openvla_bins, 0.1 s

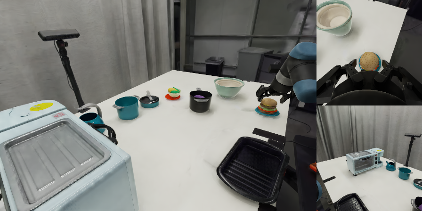R 527 -23 778, 15 54 83, 97 6 -22, 85. Camera 430, -5 -89 -46

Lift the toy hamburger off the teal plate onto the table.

128 127 127 128 128 128 255
